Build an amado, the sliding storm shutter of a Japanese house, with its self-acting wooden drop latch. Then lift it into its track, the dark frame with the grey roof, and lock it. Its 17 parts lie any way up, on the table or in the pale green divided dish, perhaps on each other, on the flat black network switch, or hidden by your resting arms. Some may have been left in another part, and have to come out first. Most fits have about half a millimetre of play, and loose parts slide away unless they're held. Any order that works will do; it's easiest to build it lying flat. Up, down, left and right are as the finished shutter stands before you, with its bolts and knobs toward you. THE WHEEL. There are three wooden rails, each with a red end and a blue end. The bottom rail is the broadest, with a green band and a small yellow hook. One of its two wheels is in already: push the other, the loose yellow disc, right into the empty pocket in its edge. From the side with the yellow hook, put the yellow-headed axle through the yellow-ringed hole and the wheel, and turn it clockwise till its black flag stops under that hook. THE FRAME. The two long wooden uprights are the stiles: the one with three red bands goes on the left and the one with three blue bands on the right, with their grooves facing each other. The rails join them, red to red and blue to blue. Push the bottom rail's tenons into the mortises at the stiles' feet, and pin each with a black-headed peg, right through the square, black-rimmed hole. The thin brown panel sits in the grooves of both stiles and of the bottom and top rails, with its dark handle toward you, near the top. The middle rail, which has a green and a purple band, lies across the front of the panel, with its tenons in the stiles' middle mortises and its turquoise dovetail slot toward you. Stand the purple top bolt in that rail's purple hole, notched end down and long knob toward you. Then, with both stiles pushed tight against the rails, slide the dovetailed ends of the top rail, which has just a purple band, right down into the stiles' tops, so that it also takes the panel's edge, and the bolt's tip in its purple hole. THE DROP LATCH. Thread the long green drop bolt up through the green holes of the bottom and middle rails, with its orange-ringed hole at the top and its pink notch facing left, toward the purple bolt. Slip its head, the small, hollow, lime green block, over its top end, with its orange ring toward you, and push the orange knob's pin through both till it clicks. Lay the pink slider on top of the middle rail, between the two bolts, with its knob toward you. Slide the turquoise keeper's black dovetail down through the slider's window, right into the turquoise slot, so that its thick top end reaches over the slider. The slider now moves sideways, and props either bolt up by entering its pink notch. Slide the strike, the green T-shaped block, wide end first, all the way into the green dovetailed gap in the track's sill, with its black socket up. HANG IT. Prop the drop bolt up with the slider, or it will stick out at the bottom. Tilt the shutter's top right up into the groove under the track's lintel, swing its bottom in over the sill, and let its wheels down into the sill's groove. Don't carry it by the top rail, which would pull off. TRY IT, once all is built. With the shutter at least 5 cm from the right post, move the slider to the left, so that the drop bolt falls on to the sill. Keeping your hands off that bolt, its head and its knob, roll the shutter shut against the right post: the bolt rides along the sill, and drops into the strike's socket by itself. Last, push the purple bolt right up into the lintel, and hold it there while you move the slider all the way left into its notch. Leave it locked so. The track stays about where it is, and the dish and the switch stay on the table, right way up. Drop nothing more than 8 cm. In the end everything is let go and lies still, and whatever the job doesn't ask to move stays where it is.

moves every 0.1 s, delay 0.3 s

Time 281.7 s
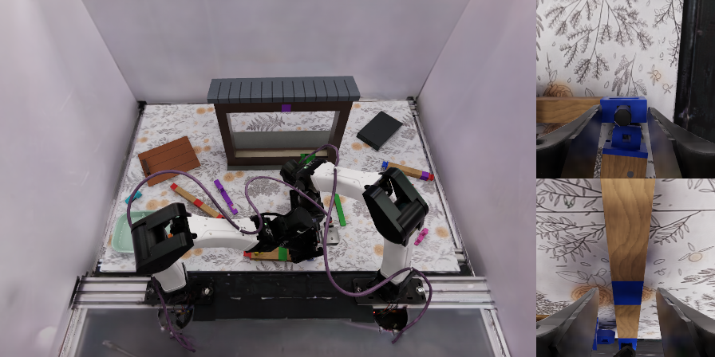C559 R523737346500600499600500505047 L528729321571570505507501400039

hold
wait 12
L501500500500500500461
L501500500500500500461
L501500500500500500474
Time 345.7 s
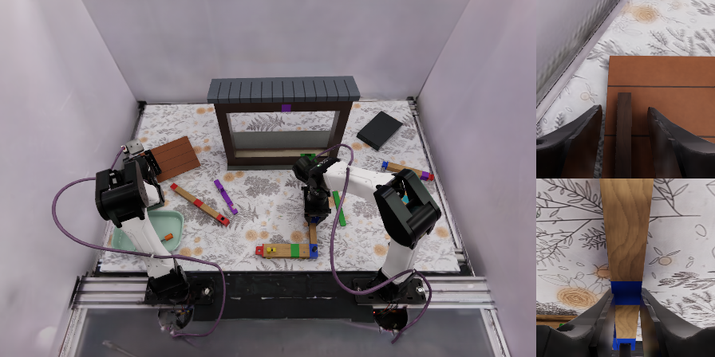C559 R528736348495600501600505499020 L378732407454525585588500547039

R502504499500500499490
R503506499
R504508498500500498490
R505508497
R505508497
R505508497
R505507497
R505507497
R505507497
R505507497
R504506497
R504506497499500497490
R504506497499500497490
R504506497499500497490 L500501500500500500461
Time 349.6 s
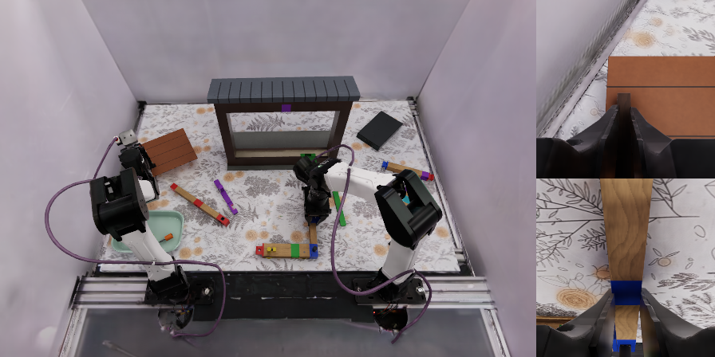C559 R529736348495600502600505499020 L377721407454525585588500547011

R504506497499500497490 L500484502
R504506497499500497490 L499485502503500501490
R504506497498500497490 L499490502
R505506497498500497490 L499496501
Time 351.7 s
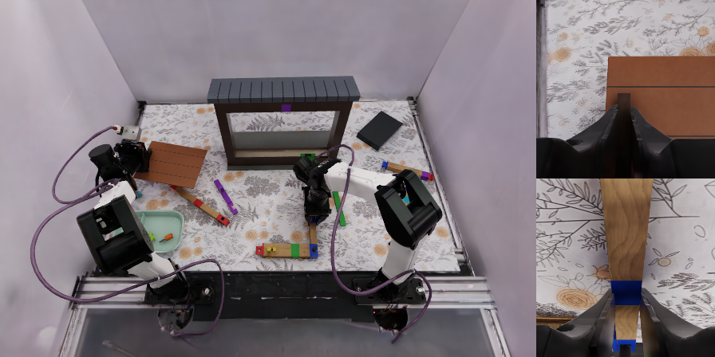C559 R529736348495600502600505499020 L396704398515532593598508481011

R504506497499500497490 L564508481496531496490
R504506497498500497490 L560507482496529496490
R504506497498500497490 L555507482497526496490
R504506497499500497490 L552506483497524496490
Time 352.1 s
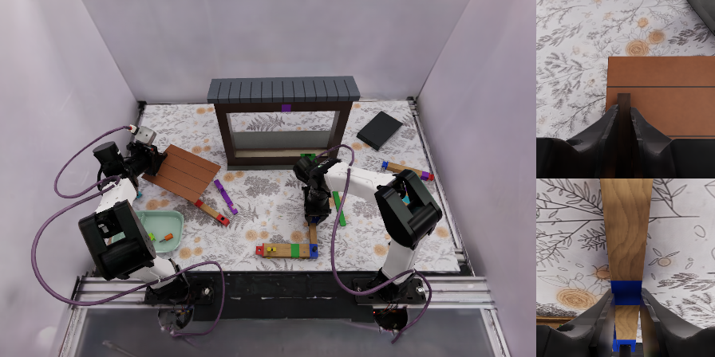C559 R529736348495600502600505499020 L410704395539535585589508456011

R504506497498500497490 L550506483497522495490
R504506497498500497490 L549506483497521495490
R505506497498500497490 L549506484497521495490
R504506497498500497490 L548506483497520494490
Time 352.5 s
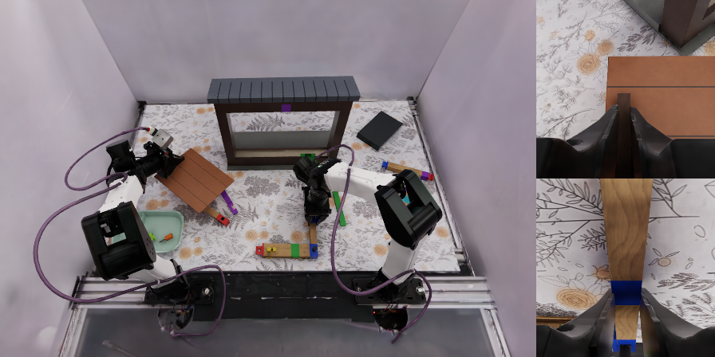C559 R529736348495600502600505499020 L425705392557537573576508436011

R504506497498500497490 L548506483496520494490
R504506497498500497490 L547507483496519494490
R504506497499500497490 L547509483495518494490
R504506497498500497490 L546510483495518494490
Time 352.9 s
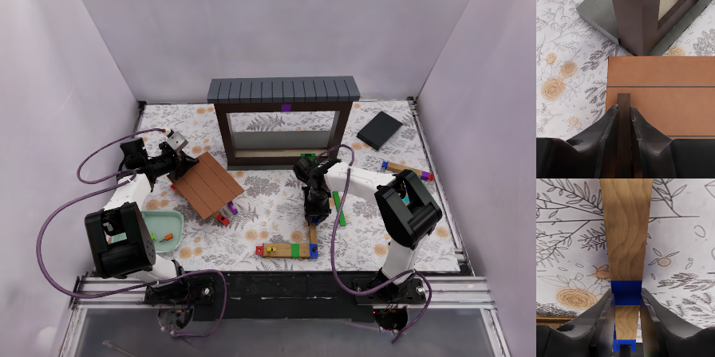C559 R529736348495600502600505499020 L436705390567536565567508426011

R504506497498500497490 L546512483494518494490
R504506497498500497490 L547514484494518493490
R504506497498500497490 L549516484494518493490
R504506497498500497490 L550514485495518493490
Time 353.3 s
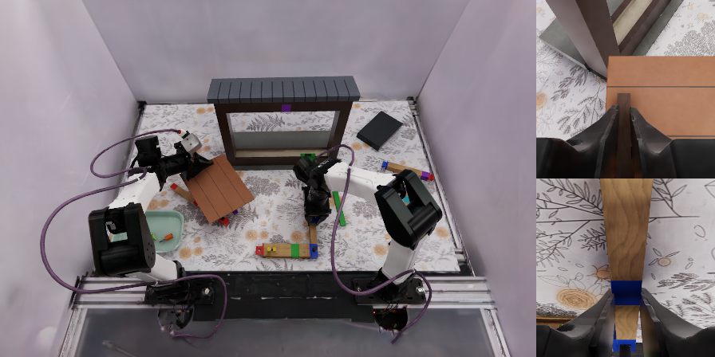C559 R529736348495600502600505499020 L449705387577535553554509416011

R504506497498500497490 L552514484495518493490
R504506497499500497490 L553514484495518493490
R504506497498500497490 L554515484494518493490
R504506497498500497490 L554515484494518493490
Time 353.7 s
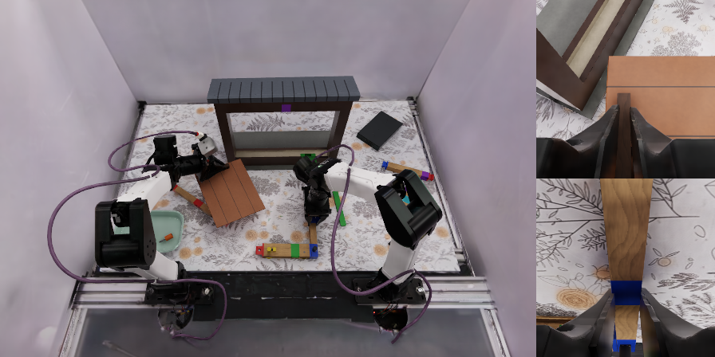C559 R529736348495600502600505499020 L463707385585534541541508409011

R505506497498500497490 L553514484494517493490
R504506497498500497490 L552512486495517493490
R504506497498500497490 L552510486495516493490
R504506497498500497490 L552511487495516494490
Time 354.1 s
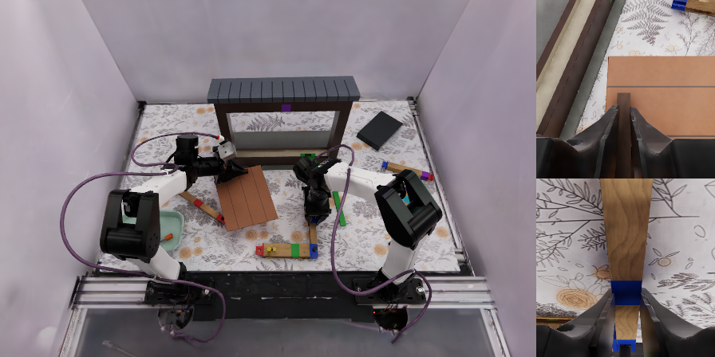C559 R529736348495600502600505499020 L478711382591533527527506404011

R504506497499500497490 L551511487495515494490
R504506497498500497490 L549512486495515494490
R504506497498500497490 L540515487495513495490
R504506497498500497490 L533518488495512496490
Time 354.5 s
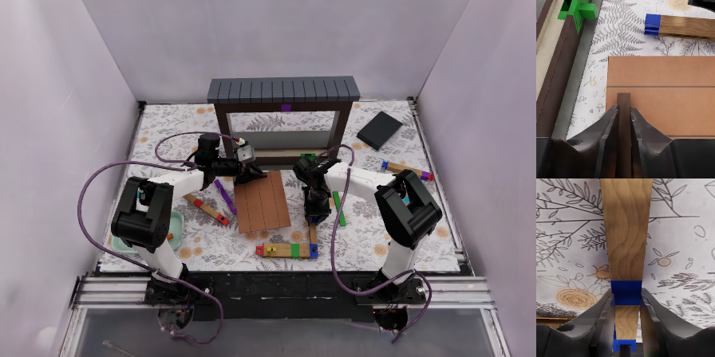C559 R529736348495600502600505499020 L491713380594530516515506401011

R504506497499500497490 L520523490495509497490
R504506497499500497490 L512528491495506497490
R504506497498500497490 L506533490495505497490
R505506497498500497490 L503536489495504498490
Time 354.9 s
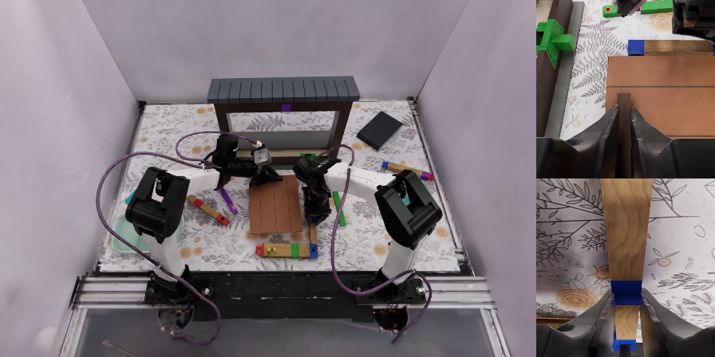C559 R529736348495600502600505499020 L503716379596527507506506400011

R505506497498500497490 L502541485494505499490
R504506497499500497490 L500544482494505499490
R504506497498500497490 L500535482494505499490
R504506497498500497490 L500526481494505499490
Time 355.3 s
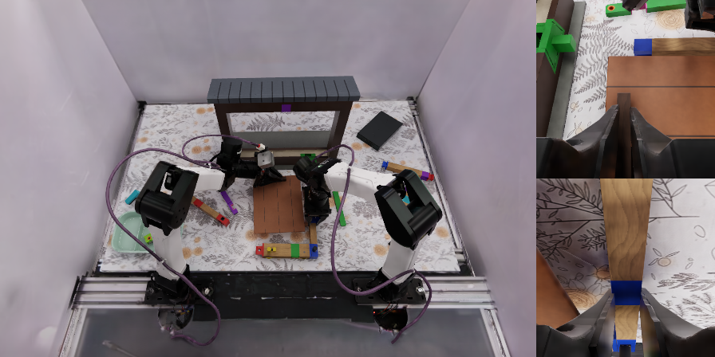C559 R529736348495600502600505499020 L505722381596526507505508400011

R504506497498500497490 L500517482494505499490
R504506497498500497490 L500514482494505499490
R504506497498500497490 L500515481492505500490
R504506497498500497490 L500517480492505500490
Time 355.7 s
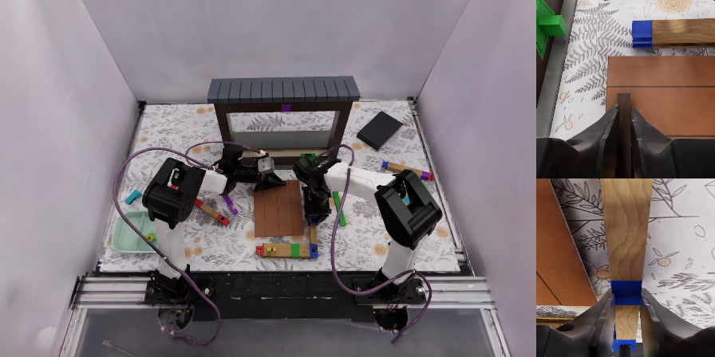C559 R529736348495600502600505499020 L505728381596525507505509401011

R504506497499500497490 L499516482492504501490
R504506497499500497490 L499514486493503501490
R504506497498500497490 L500508492496502501490
R504506497498500497490 L500504496
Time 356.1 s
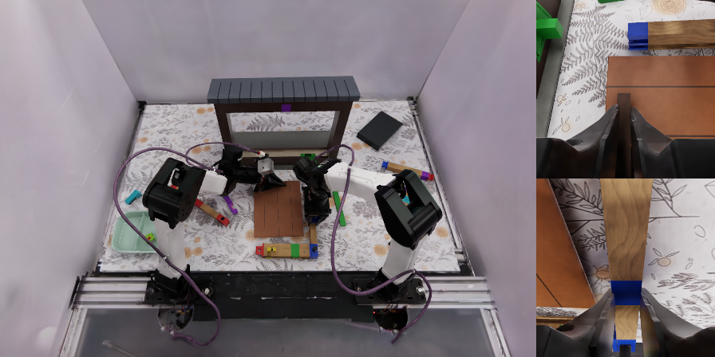C559 R529736348495600502600505499020 L505728379597524505503507400011

R505506497498500497490 L500503498
R504506497498500497490 L499502499
R504506497498500497490 L499502500
R504506497499500497490
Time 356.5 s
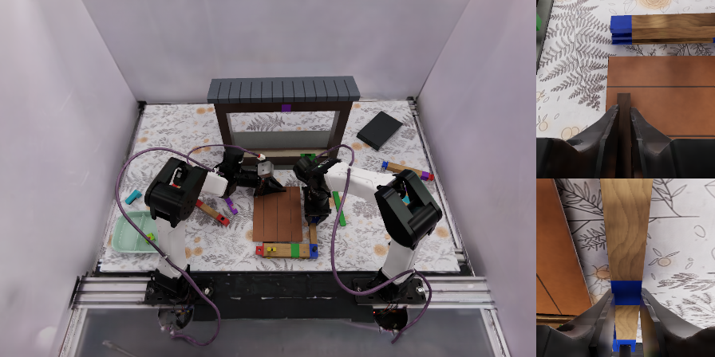C559 R529736348495600502600505499020 L506731376597525502501503400011

R504506497498500497490
R504506497498500497490
R504506497498500497490
R504506497498500497490 L499499502
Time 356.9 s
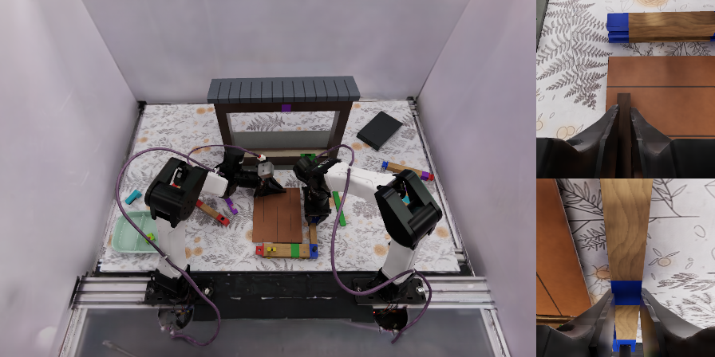C559 R529736348495600502600505499020 L505731376597525501500502400011

R504506497498500497490 L499499502
R504506497498500497490 L500499502
R504506497498500497490 L500499502
R504506497498500497490 L500499502
R504506497498500497490 L500499502
R504506497499500497490 L500499502
R504506497498500497490 L500499502
R504506497498500497490 L500500500
R504506497498500497490 L500500498
R504506497498500497490 L501501496500500500490
R504506497498500497490 L501502495
R504506497498500497490 L501502493499501500490
R504506497498500497490 L502503491
R504506497498500497490 L502502492
R504506497498500497490 L502502493
R504506497498500497490 L502501494
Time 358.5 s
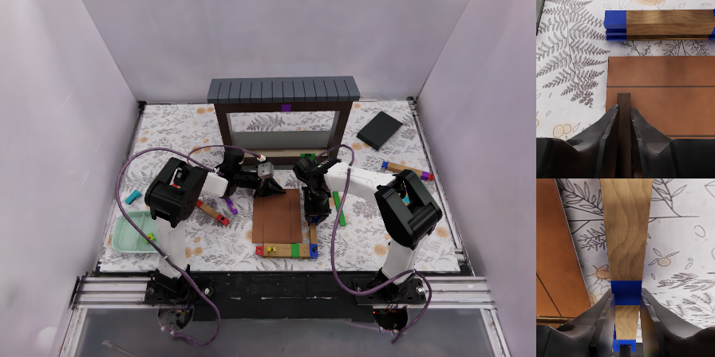C559 R529736348495600502600505499020 L505732375597526501501501400011

R504506497498500497490 L502500494
R504506497498500497490 L502500494
R504506497498500497490 L502501494
R504506497498500497490 L502500495
R504506497498500497490 L501500496
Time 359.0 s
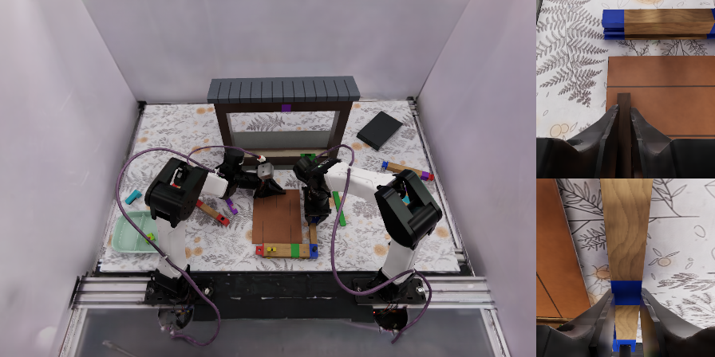C559 R529736348495600502600505499020 L505732375597526500500500400011

R504506497499500497490 L501500497
R504506497499500497490 L500500498
R504506497498500497490 L500500498
R505506497498500497490
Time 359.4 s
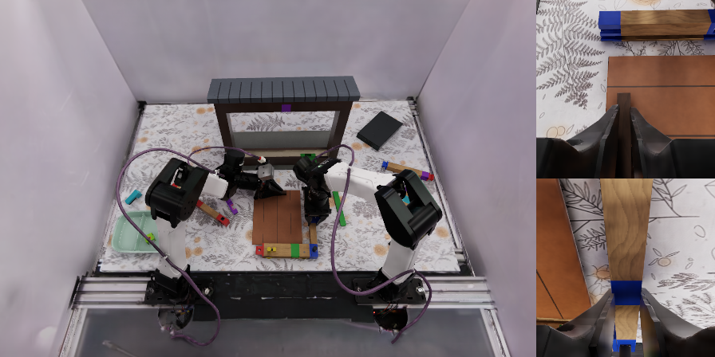C559 R529736348495600502600505499020 L506732374597525500500501400011

R505506497498500497490
R504506497498500497490
R504506497498500497490
R504506497498500497490 L500500499
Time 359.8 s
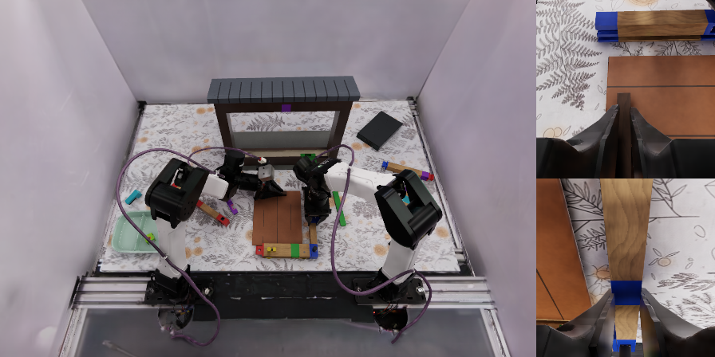C559 R529736348495600502600505499020 L506732373597525500499501400011

R504506497499500497490 L499500497
R504506497498500497490 L499500495
R504506497498500497490 L499501494500499500490
R504506497498500497490 L500501494
R504506497498500497490 L501502495
R504506497498500497490 L502502496
R504506497498500497490 L502502496
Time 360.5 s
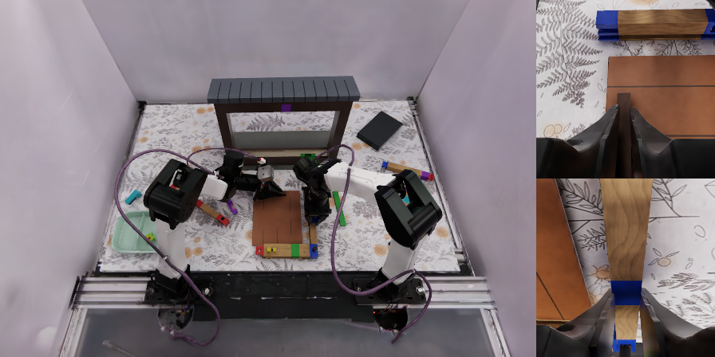C559 R529736348495600502600505499020 L505732373597526502501502400011

R504506497498500497490 L502502496
R504506497498500497490 L502502496
R504506497498500497490 L502501496
R504506497499500497490 L502502496
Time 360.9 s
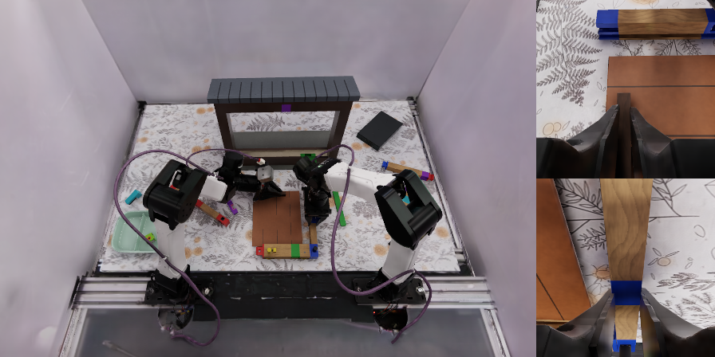C559 R529736348495600502600505499020 L505732373597526502502502400011

R504506497499500497490 L502502496
R504506497498500497490 L502502497
R504506498499501497490 L501502497
R504506498499501497490 L501502497
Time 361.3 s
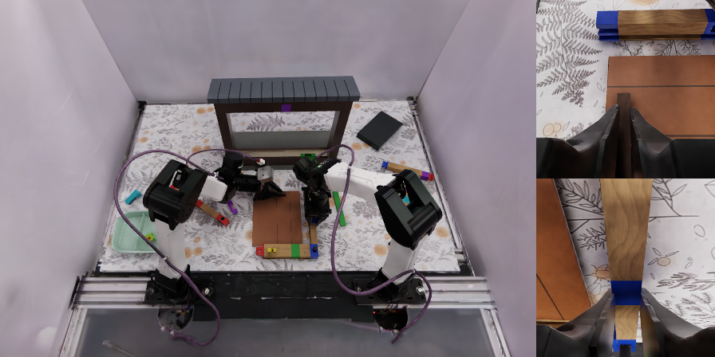C559 R529736348495600502600505499020 L505731373597525502502502400011

R503506498498501497490 L501502497
R504506498498501497490 L500502499
R503506498499501497490 L500502502
R503506498499501497490 L500502504500500500490
R503506498499501497490 L500502506
R503505499499501496490 L500502506
R502505499500500495490 L500502506
R501504500500500494490 L500502506
R500503502501500493490 L500502506
R500503502501500493490 L500501506
R500503503500500495490 L499500505
R500503503500500496490 L498500506
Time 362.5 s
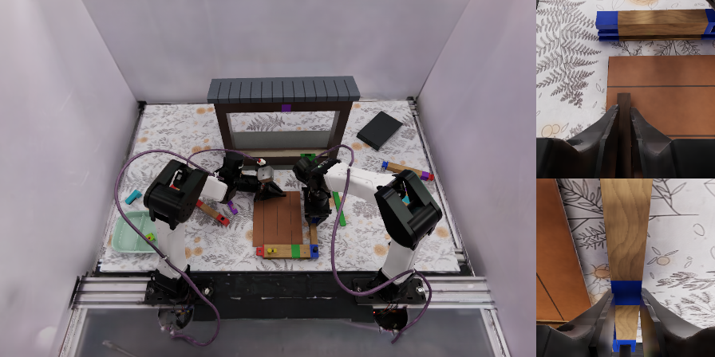C559 R529736348496600502600504499020 L506732373597525502501502400011

R499503503500500497490 L497500506
R499503503500500497490 L497500506
R500503503 L497500506
R500503502 L498500505
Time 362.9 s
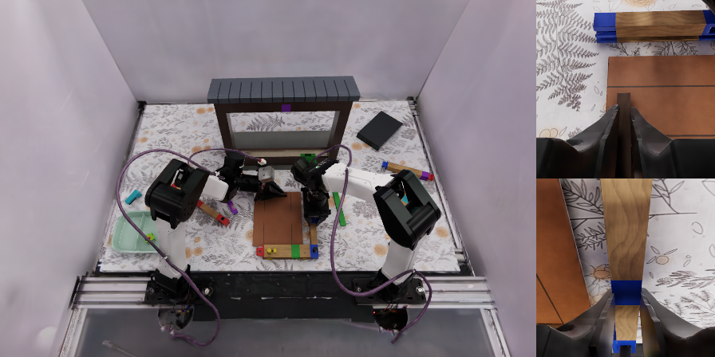C559 R529736348499600503600501499020 L506732373597525500500501400011

R500503502 L498500504
R500503502 L499500504
R501503501 L499500504
R500503501 L499500504
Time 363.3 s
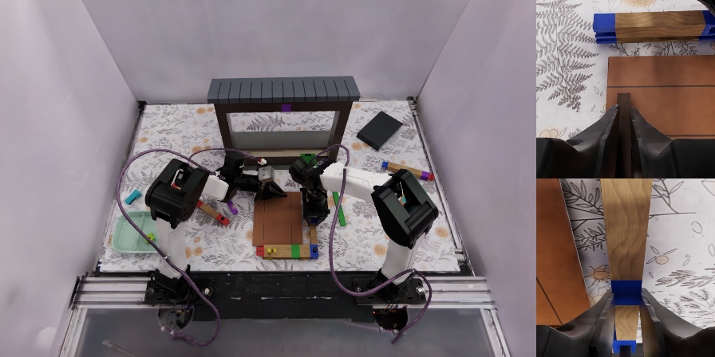C559 R529736348501600503600499499020 L506732373597525500499501400011

R500503501 L499500504
R500503501 L499500504
R500503501 L499500502
R500503501 L499499501
R500503501 L500499499
R501503502 L500499498
R500503502 L500499496500500500490
R500503501 L500499495
R500503501 L500499495
R500503501 L500499496
R500503501 L500499495
R500503501 L500499495
R500503501 L500499496
R501503502 L499500496
R500503501 L499500497
R500503501 L499500497
R500503501 L500500498
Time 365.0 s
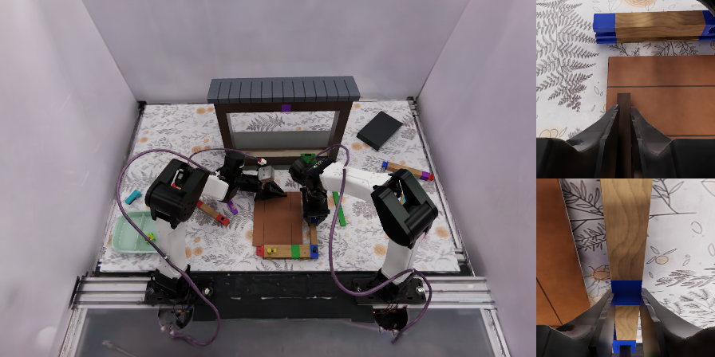C559 R529736348501600502600499499020 L506732373597525500499502400011

R500503501
R500503501
R500503501
R501503502 L501500498
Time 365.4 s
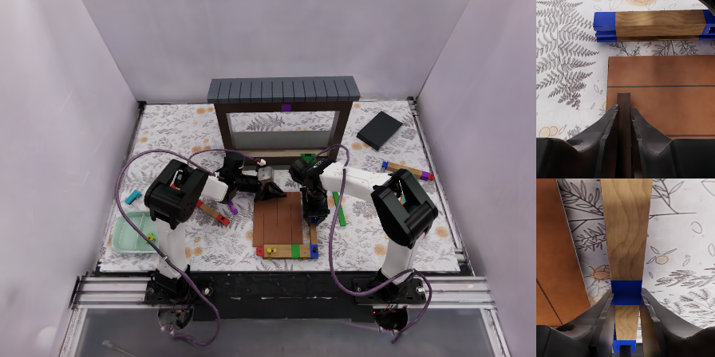C559 R529736348501600502600499499020 L506732372597525501501502400011

R500503502 L501500497
R500503501 L501500496
R500503501 L501500495
R500503501 L502500495
R500503501 L502500496
R500503501 L503500496
R500503501 L503500496
R501503501 L503500496
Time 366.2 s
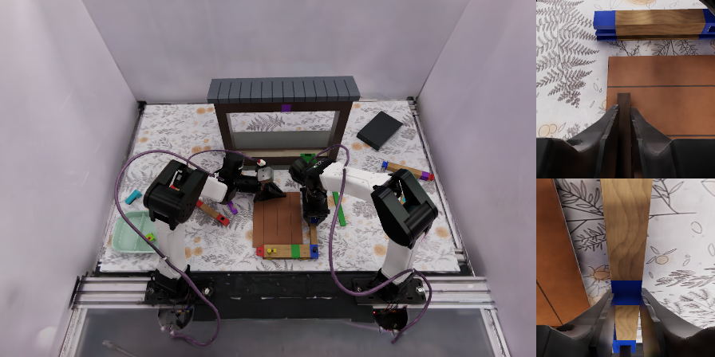C559 R529736348501600502600499499020 L505732372597525502501502400011

R501503501 L502500496
R501503501 L502500497
R500503501 L501500498
R500503501
R500503501
R500503501 L500499500
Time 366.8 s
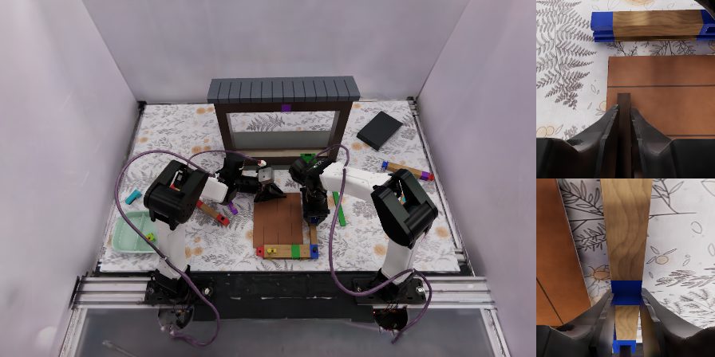C559 R529736348501600502600499499020 L506732372597525502501502400011

R500503501 L500498500
R500503501 L500498500500500500528
R500503502 L500498500500500500528
R501503501 L500498500500500500526
R501503501 L500496504
R500503501 L499494506
R500503501 L499494506
R500503501 L499494506
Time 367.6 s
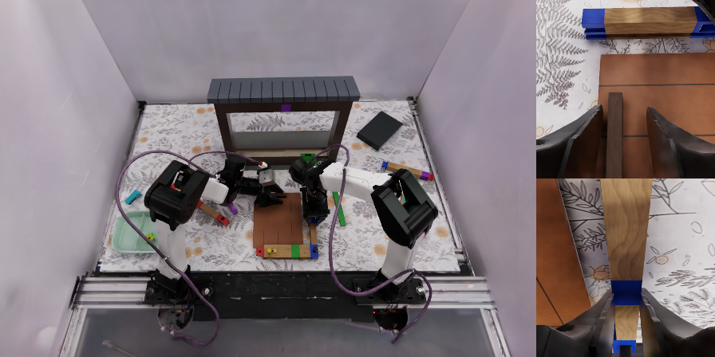C559 R529736348501600502600499499020 L506733370596526500500501400038

R500503501 L500494505
R500503501 L500494505
R500503501 L500494505
R501503501 L500494505
R501503501 L501494505
R501503501 L501495504
R500503501 L497492502
R500503501 L492489501
R499500501 L486481497
R498498500500500501490 L482475493
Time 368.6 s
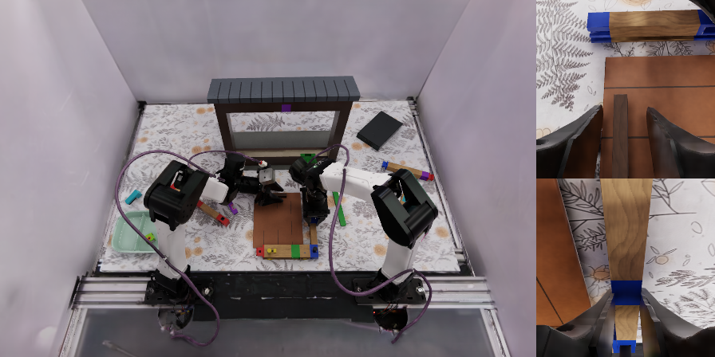C559 R529736348501600502600499499020 L506732371597526501500502400038

R498498500500500501528 L490473468498502502500
R498498501501500501528 L498475444496503504500
R498498501501500501527 L504483422493504507500
R496498500 L508490415491503509500
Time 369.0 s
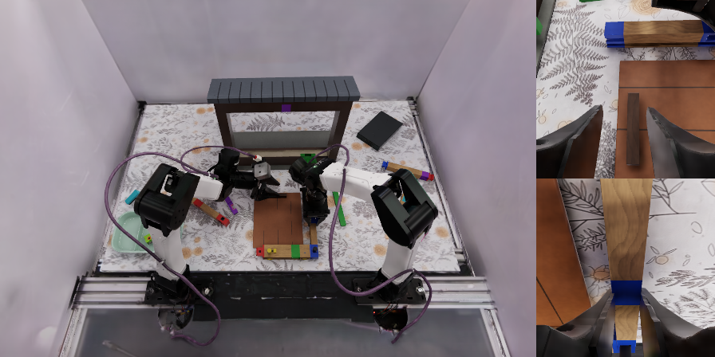C559 R529736348501600502600499499020 L502724373597525505504506400038

R495497499499500503500 L504498417489500512509
R494497498499500504500 L499506420488497514509
R494497498499500504500 L491520421488495517518
R494497498499500504500 L485531424488494519512
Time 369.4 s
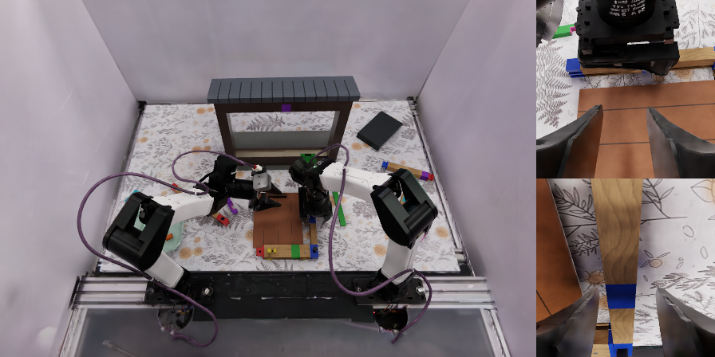C559 R530736349503600504600497499047 L505710354597525500498510400039

R495497498499500503500 L474557444489492522508
R496498498 L465577465491491523500
R497491499 L470571485492491520500
R498485499 L478552494494493515500
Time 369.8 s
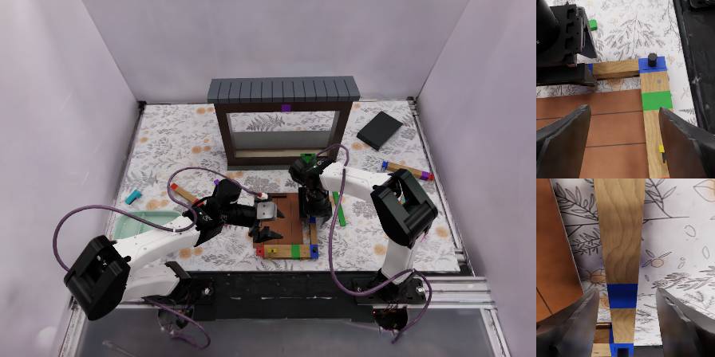C559 R529736348502600503600498499047 L504707326594534497494507400058

R502472500 L490528498497497509500
R505460502503501502500 L495517499499498505500
R530454505510505504500 L495516497498499504500
R553455508516509506500 L496516496498500504500
